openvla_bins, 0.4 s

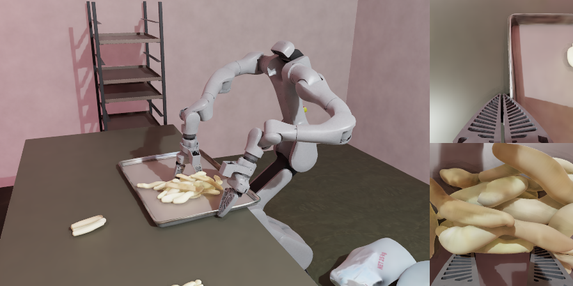R -127 188 1847, -6 89 45, -91 13 -39, 119. L 26 280 1579, -45 89 8, -43 -30 85, 1. Camera 827, 0 -94 -34

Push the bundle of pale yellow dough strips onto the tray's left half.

133 131 119 122 128 124 253 128 128 128 128 129 128 6
